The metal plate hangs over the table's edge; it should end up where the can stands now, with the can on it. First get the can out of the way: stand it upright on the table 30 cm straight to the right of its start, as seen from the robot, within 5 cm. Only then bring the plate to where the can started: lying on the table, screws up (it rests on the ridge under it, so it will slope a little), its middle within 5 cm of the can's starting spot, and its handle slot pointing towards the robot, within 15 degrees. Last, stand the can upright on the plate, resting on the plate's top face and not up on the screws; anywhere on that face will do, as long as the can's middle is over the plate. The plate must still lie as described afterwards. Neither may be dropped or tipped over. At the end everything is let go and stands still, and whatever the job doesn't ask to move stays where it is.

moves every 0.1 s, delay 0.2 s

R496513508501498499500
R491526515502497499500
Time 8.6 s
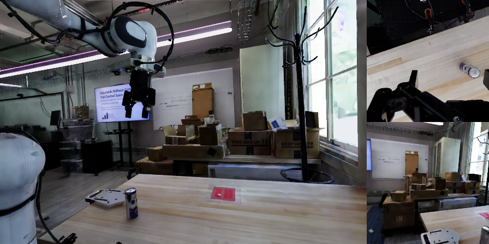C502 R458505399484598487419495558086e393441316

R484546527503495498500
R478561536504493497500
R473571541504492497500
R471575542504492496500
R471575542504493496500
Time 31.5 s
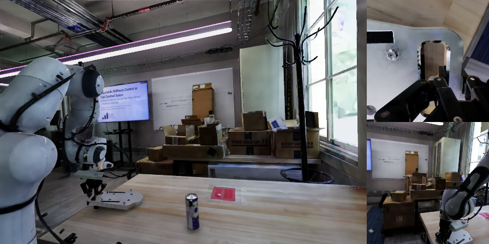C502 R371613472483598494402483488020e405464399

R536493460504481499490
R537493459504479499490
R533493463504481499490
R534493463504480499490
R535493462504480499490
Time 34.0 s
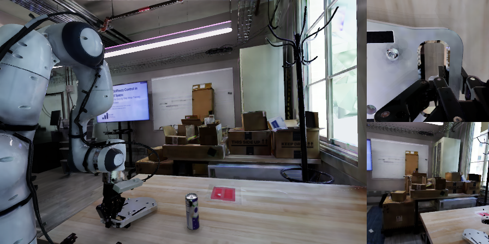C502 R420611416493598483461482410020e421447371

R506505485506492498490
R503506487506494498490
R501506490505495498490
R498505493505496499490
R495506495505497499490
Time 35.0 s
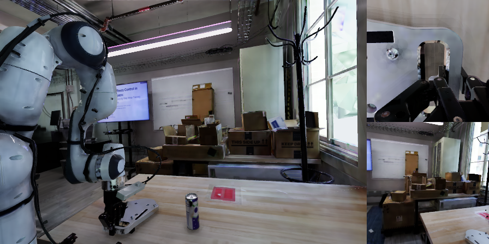C502 R426615412498599490469490405020e423449373

R492500498502499501514
R492500498502499501513
R492500498502499501513
R493500497502499501506
R496500497
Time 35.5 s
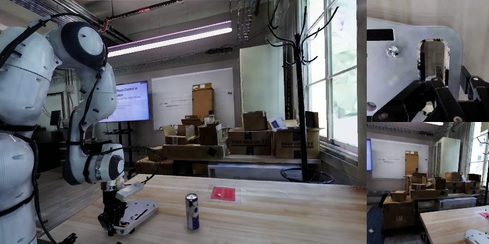C502 R424615412498600491470491405033e423449373

hold
hold
R502499501
hold
hold
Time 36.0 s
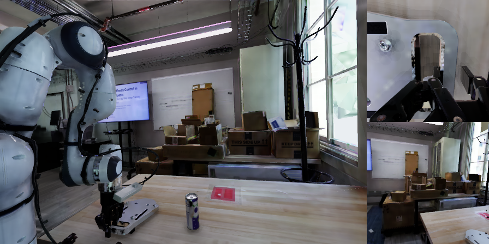C502 R423615411498600492470492405033e422448372

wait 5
R500491498
R500481497
R501466497
R504453497
R525444497
R543440497499498497500e426477449
R563445499500498497540
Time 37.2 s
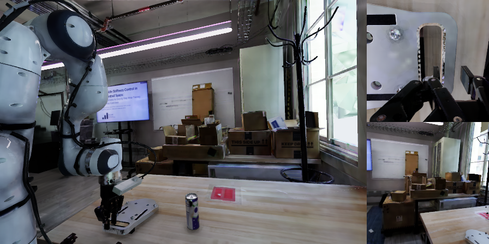C502 R423606413495600493469492405033e415443363

R574453502501498497540
R578462506502499499540
R578469508503499501540
R579473510503499502533
R579475512503498502524
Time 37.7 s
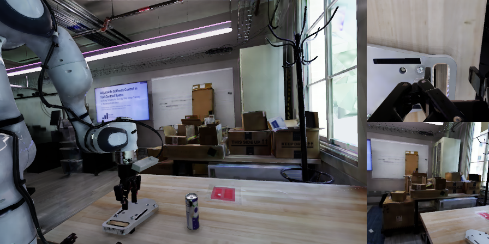C502 R449588414501600495468496405063e401438352

R580480513503498502514
R581485515503498503505
R582492515502498504500
R584498516501498504500
R578505515500498504500
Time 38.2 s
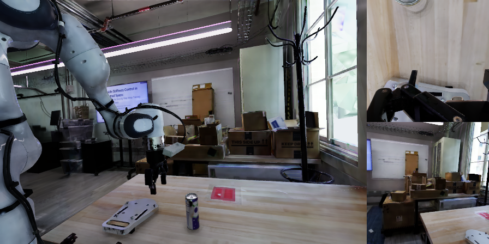C502 R479576416504600500468501405086e410439352

R572509515500498505500
R553512513500498505500
R539512511500498505500
R522511509500498504500
R512509507500498503500
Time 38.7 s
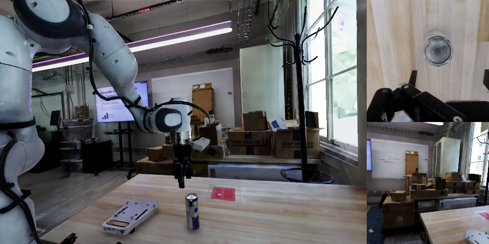C502 R502575419503600500468501405086e424443354

R506508504499498503500
R504507502499498503500
R503507502499498503500
R503507502500498503500
R503507502
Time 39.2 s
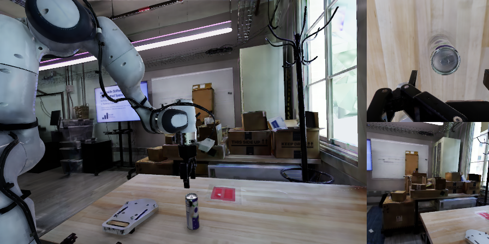C502 R504576420502600500469501405086e429445356

R503505502
R502503501
hold
hold
R498498501
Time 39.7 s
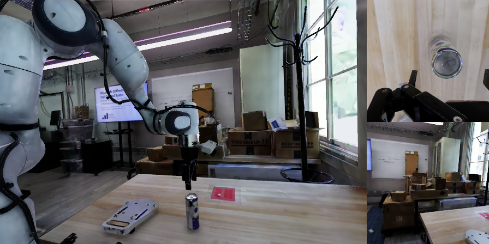C502 R506578420500600500470500405086e431446356

R498498500
R498498500
R499498499
R499499499
R499499499
R498499499
R498499499
R497509498500501500500
R496519497
R496534497499502500500
R499545498
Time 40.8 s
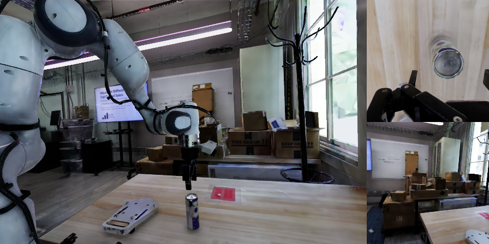C502 R505579420499600500471500404086e433447356

R502542500
R503540501
R504535503500502497500
R504528504500502497500
R504522504500501497500
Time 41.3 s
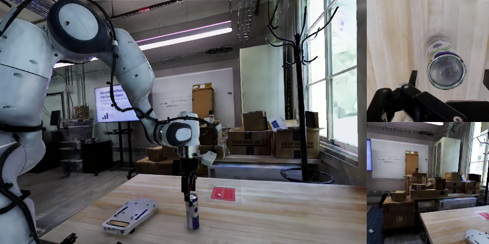C502 R504591419497600500470499405086e438450358

R503515504500501497500
R504510504500501497500
R504508503500502497500
R504507503500502497500
R504507503499501497460
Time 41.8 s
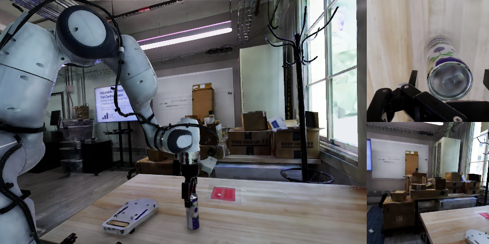C502 R503594419497600500470499405086e441452359

R504507503499501497460
R503506503500501498460
R502505503500501499460
R502503501500501499460
R502501500500500499460
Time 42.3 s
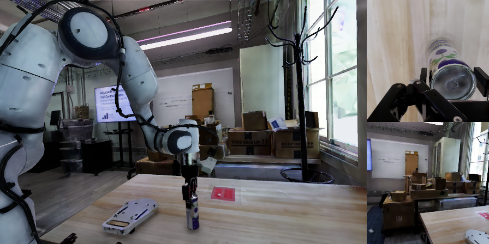C502 R504596420500600500469500405054e441452360

R501501500500500500460
R501501499500500500460
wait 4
R500493500
R500485500
R500478500
R500471500
R499472499
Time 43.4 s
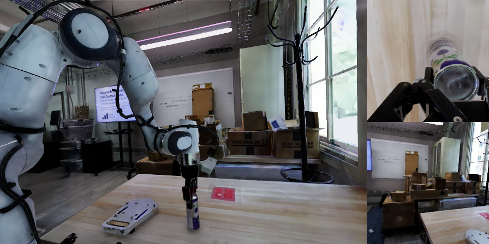C502 R505596420500600500468500405054e441452360

R497475498
R494479498
R493483498
R494486499
R495490499
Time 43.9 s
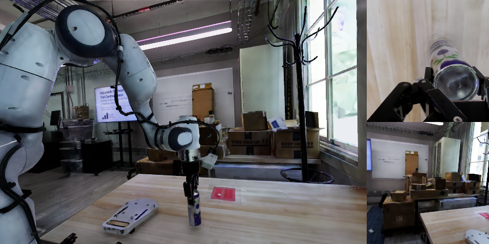C502 R506591420501600499468500405054e439451359

R497495498
R497500498
R498503498
R499503499
hold
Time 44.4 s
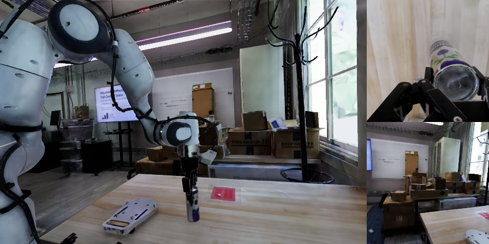C502 R504588419500600499469499405054e437449358

R501501502
R502500502
R502500502
R502500502
R502500502
R502500502
R501501502
R501501501
hold
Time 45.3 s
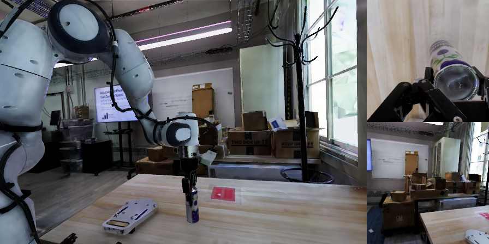C502 R504588419500600499469499405054e437449358

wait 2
R487498506
R474494512
R452489521
R435484526
R423481528
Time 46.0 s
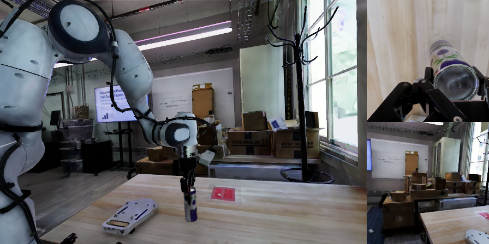C502 R500588423499600501470500405054e434448359

R418479528497502498490
R418481525496503498490
R420483524496503499490
R421487522495503499490
R423490522494503500490
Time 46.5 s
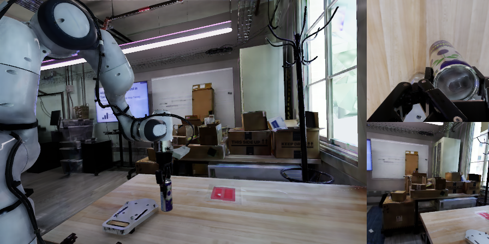C502 R470584438498600500471499404054e423444361

R426494521493503500490
R430496521493503500490
R448505515494504500490
R465513510495503499490
R485518504496503499490
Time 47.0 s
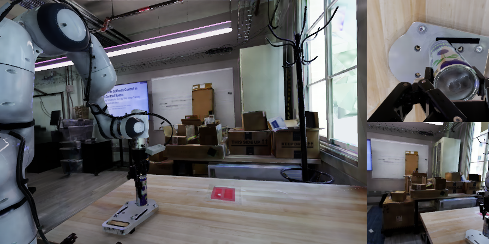C502 R441582448497600495472494404054e416443363

R496520500497503499490
R502517501498502499490
R504514502499502498490
R505509503499502498490
R505505504499502497490
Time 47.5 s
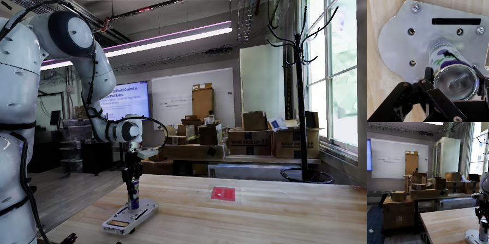C502 R436588448495600492471491405054e417444366

R504503503499502497490
R504503503499501498490
R504503503499501498533
R504503503499501498533
R503503503499501498533
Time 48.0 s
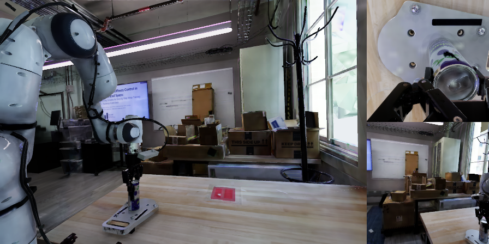C502 R436588448496600492470491405054e418445367

R501503502499501499525
R499503501499501500516
R499502500499500500507
hold
hold
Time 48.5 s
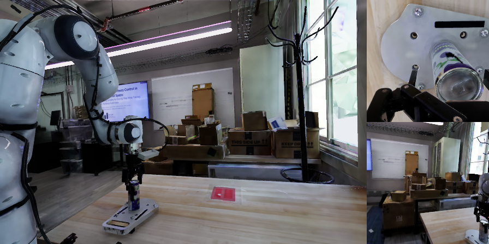C502 R437589449497600492469491405086e419445368

R500499498
R500499498
R500499498
R500499498
R500499498
R500499499
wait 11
R501489500
R501478501
R500462503
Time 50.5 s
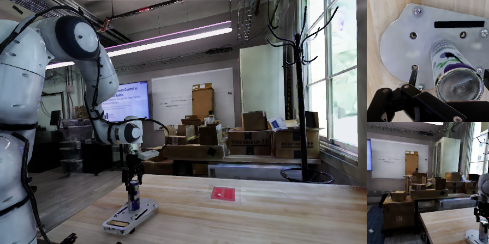C502 R437589449498600491469491405086e418445367

R499449504
R498448503
R499452502
R499467500
R498479499502499503500
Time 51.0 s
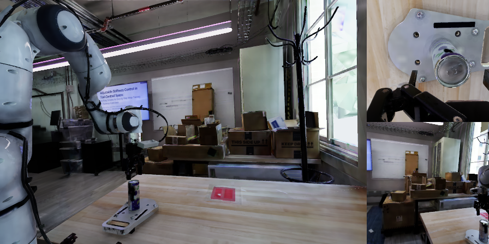C502 R438573450500600490468491406086e411442362

R498491499501499504500
R497498499501499504500
R498501500501499504500
R498502501501499504500
R498502501501499504500
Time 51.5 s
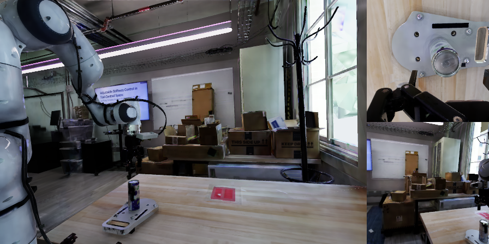C502 R438567450501600490468491406086e406440359

R497502501501499504500
R498502501501499503500
R499502501
R499502501
R499502501
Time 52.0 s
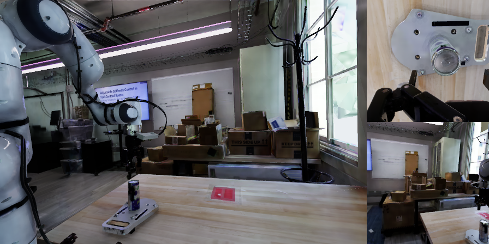C502 R438567450498600491469491405086e407440359

R499502501
hold
hold
hold
hold
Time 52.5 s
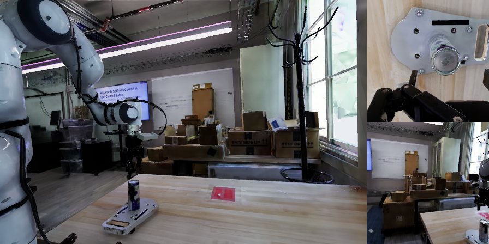C502 R437568450498600491469491405086e407440359

hold
hold
hold
hold
hold
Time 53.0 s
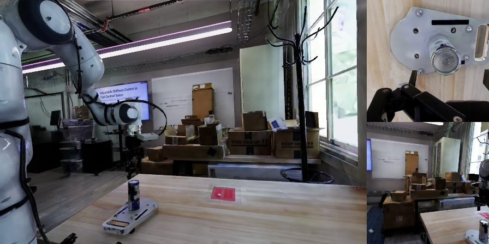C502 R437568450498600491469491405086e407440359

hold
hold
hold
hold
hold
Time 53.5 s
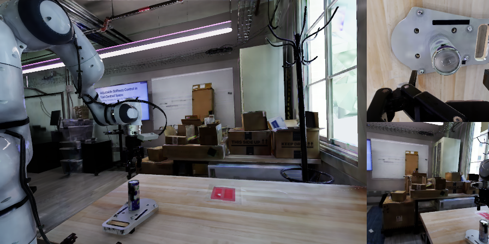C502 R437568450498600491469491405086e407440359

done
